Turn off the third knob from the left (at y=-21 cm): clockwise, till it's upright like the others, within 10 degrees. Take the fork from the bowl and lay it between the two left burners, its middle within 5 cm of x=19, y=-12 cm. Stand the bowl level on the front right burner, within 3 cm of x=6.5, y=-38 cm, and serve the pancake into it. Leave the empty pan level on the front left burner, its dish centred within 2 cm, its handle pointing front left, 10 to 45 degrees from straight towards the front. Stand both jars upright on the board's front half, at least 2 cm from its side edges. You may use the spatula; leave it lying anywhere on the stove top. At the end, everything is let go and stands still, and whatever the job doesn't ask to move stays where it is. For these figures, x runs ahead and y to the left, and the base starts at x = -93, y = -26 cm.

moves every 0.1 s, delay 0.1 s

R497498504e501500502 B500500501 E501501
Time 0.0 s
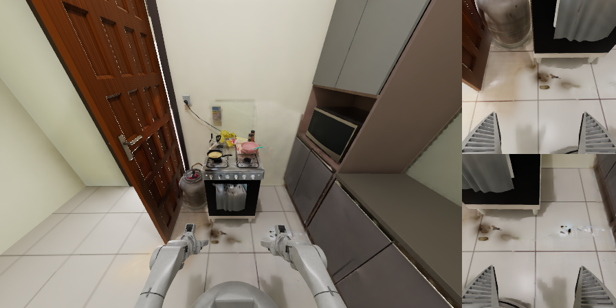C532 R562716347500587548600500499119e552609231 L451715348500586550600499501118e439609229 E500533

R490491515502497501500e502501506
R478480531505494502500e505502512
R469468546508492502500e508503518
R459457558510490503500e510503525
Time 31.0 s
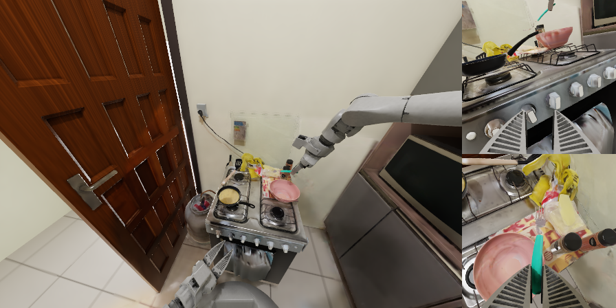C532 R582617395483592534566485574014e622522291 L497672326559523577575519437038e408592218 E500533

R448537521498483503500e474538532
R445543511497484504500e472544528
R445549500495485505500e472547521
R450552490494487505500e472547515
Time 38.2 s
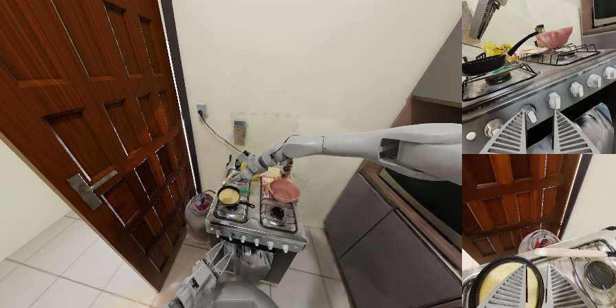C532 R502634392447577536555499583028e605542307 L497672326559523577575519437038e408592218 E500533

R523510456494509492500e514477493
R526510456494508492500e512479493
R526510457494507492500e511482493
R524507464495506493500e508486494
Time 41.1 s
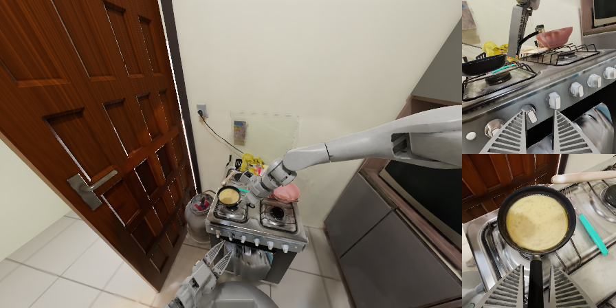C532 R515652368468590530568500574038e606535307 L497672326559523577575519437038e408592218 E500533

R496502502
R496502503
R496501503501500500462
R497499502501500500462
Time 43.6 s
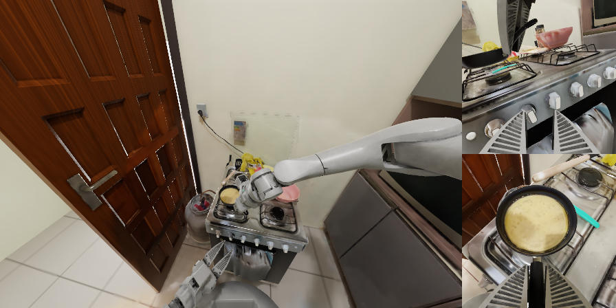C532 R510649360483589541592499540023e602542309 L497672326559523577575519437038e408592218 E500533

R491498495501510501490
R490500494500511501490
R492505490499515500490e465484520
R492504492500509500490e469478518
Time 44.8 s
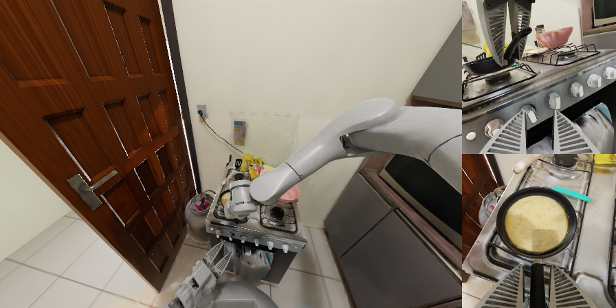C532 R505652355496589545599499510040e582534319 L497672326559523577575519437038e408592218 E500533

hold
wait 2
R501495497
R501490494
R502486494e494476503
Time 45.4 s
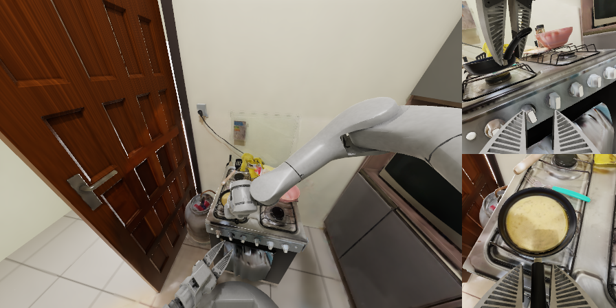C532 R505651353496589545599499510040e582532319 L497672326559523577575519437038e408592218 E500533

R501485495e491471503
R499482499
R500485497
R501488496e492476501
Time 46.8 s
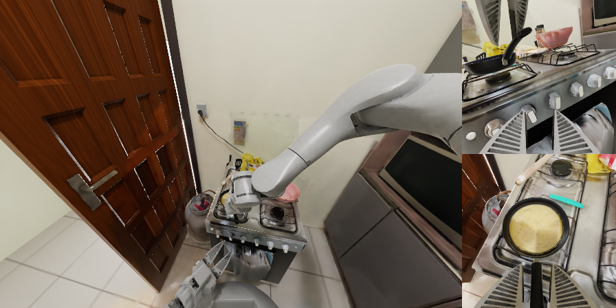C532 R505642355494589545599502510040e583520319 L497672326559523577575519437038e408592218 E500533

R509492537499500503500e523503493
R513489543499501503500e526504491
R522488545499502504500e528505489
R531489544499502504500e531506486
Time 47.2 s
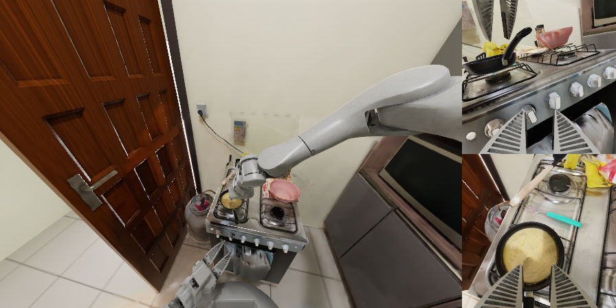C532 R509639369490590544599506509040e591521316 L497672326559523577575519437038e408592218 E500533

R541488544498502503500e531506484
R550489541497503503500e531507482
R560490536496504503500e532508480
R568492527495504503500e531509478
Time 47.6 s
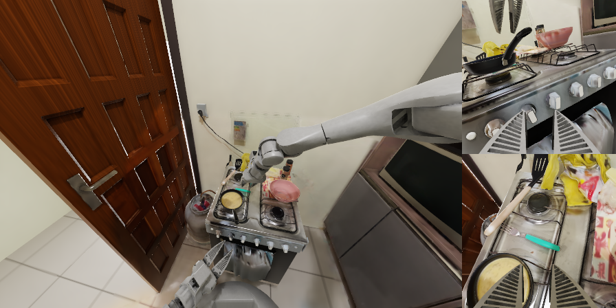C532 R528633388486590540599513505040e605523309 L497672326559523577575519437038e408592218 E500533

R575493519495505503500e530509476
R579495509494506503500e528509475
R579496500493507503500e525509475
R577498491492507503500e522509475
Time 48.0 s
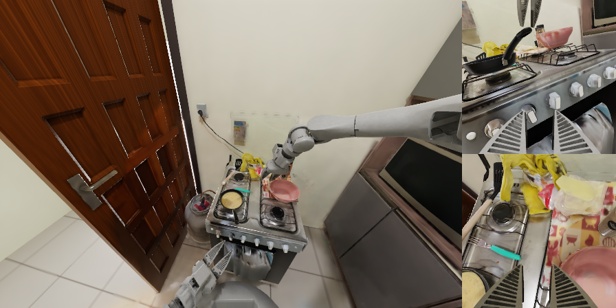C532 R554630393485592535599517498040e615526300 L497672326559523577575519437038e408592218 E500533

R573499483492506504500e520509475
R567500478493506504500e518508475
R559500475493506504500e515507477
R549500474494505504500e512506481
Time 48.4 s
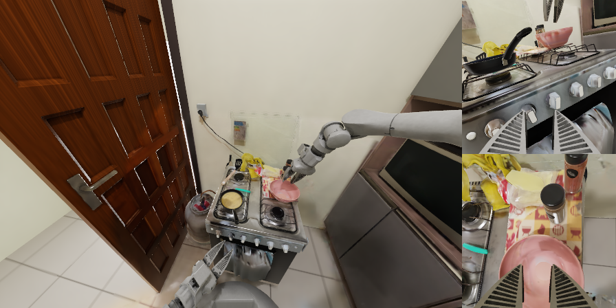C532 R581629387482595527597522487040e622529291 L497672326559523577575519437038e408592218 E500533

R539501476495504503500e510505483
R528500481496503502500e507504488
R517500488498502501500e504502493
R509502493e502501496
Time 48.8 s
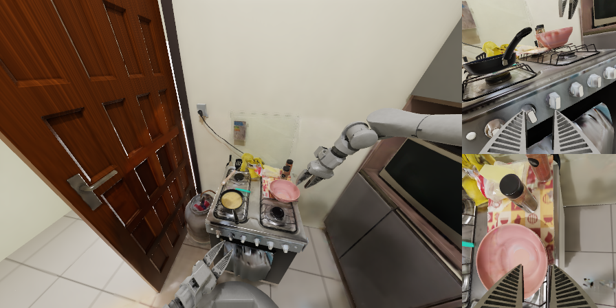C532 R594629379479595522595525480040e625531285 L497672326559523577575519437038e408592218 E500533

R504501497
R502501498
R502501498
R502501498
R502501498
R501501499
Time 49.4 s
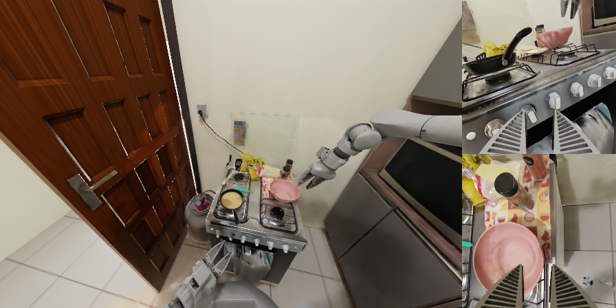C532 R596629378479595522595526480040e626531284 L497672326559523577575519437038e408592218 E500533

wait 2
R500506500
R500512501
R499516502
R499514502
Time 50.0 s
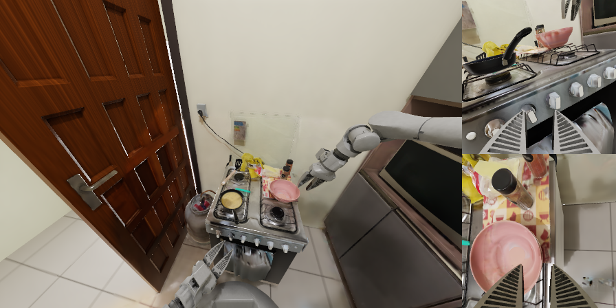C532 R596632378479595522595525480040e626532285 L497672326559523577575519437038e408592218 E500533

R499514502
R499515503
R499516503
R499514503
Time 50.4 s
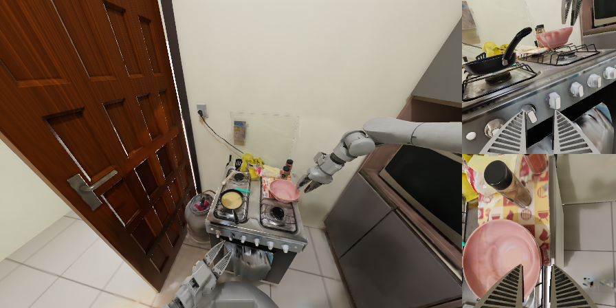C532 R595637378479595522595525480040e625533286 L497672326559523577575519437038e408592218 E500533

R499512503
R499512503
R499512503
R499511503
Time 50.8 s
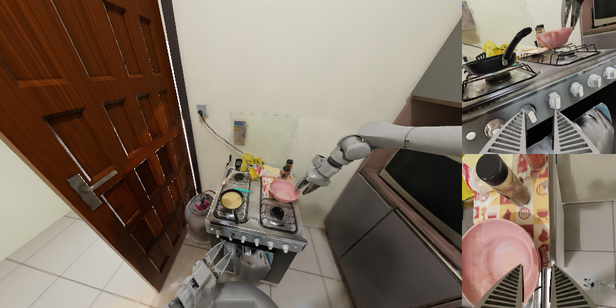C532 R595641379479595522595525480040e624535287 L497672326559523577575519437038e408592218 E500533

R499509503
R499508502
R499507502
R499506502
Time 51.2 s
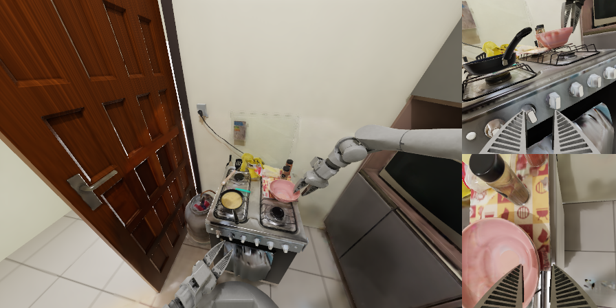C532 R594644379479595522595525480040e624536288 L497672326559523577575519437038e408592218 E500533

R500504502500500499460
R501502502500500499460
R501501502500501500481
R501501501500501500495
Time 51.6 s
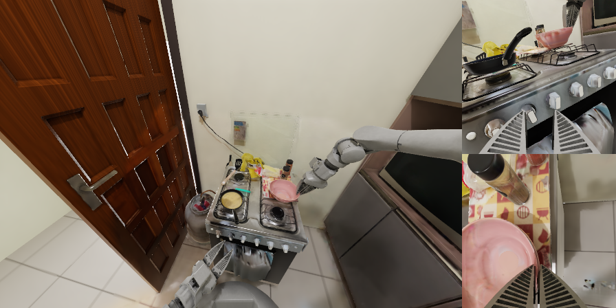C532 R594645380479595522595525480005e623536288 L497672326559523577575519437038e408592218 E500533

hold
hold
R499495500
R499489500
R499484501
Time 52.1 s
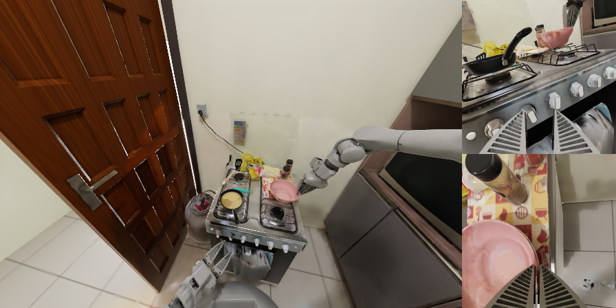C532 R594644380480596522595524479004e623536288 L497672326559523577575519437038e408592218 E500533

R499484501
R498490501
R498495501
R498496501
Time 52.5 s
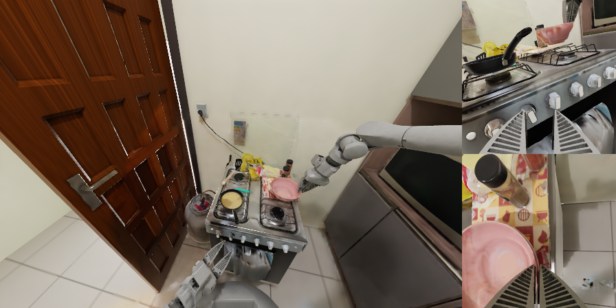C532 R595641380480596522595524479004e624534288 L497672326559523577575519437038e408592218 E500533

R498496501
R498497501
R498497501
R499497501
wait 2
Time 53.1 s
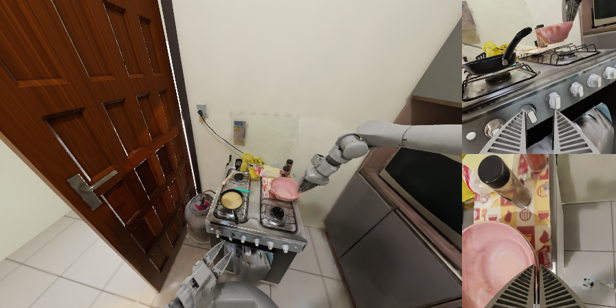C532 R594640380480596522595525480004e624534288 L497672326559523577575519437038e408592218 E500533

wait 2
R497500495
R494500489
R493501488
R496502492500500501496
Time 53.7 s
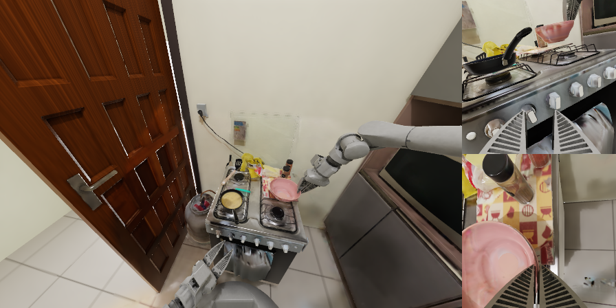C532 R592640377479596521595525480004e625534285 L497672326559523577575519437038e408592218 E500533

R496501492
R495502489
R494502487499501501496
R496502492
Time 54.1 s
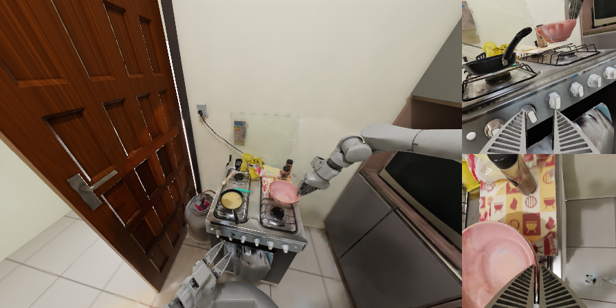C532 R589640372478595520594526480004e627535281 L497672326559523577575519437038e408592218 E500533

R497502492
R495503490
R494503489
R495502491500500501496
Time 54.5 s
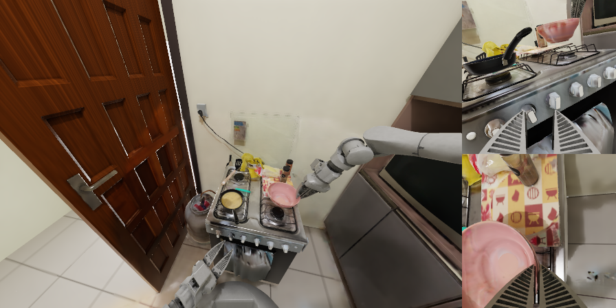C532 R587640368477595520594527480004e628535279 L497672326559523577575519437038e408592218 E500533

R496503492e502495496
R497504492e502494496
R496498500
R496500498
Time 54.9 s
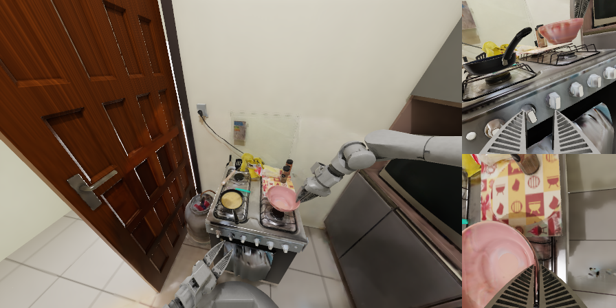C532 R585641364476595519594528480004e629534276 L497672326559523577575519437038e408592218 E500533

R499504495
R499504496
R500505497
R501506497
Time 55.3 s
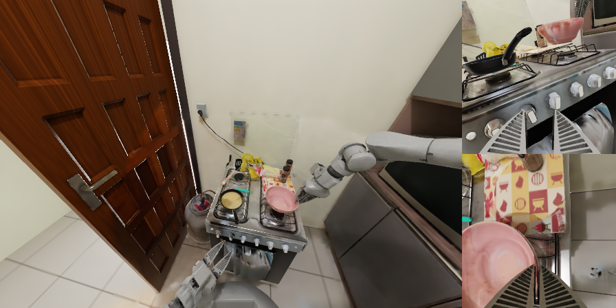C532 R583642363476595520594528480004e630534274 L497672326559523577575519437038e408592218 E500533

R502507498
R502508497e499495502
R502507497e499494503
R500498507
